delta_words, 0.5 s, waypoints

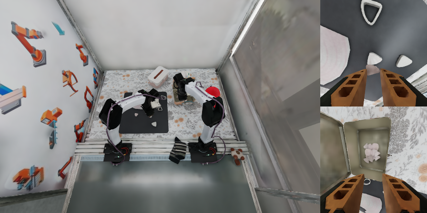R 156 832 550, 9 95 29, 10 28 -95, 35. L -102 895 434, 1 100 1, 53 0 -85, 26. Camera 954, -1 88 48, 100 2 0

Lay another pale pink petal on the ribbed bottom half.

R up 12 away 1 tipaway 1 close 1 L right 1 up 6 away 1 tipnear 1 cw 3 tipleft 1 close 3
